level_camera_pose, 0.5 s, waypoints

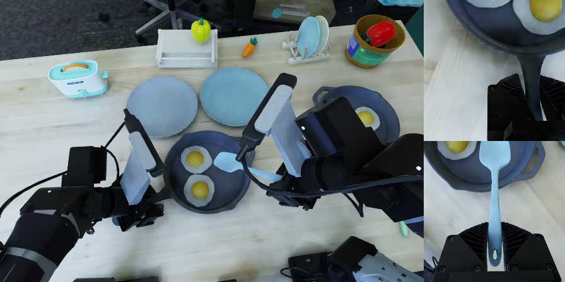R 126 507 145, -33 92 21, 51 -1 86, 17. L -129 621 125, 47 86 21, 51 -7 -86, 21. Camera 655, 0 91 41, 100 0 0
R531627286467592521551499586017 L468655281547586521551493414021

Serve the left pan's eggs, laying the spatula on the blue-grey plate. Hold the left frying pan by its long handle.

R531627286467592521550499586000 L469652286550581530551501414000
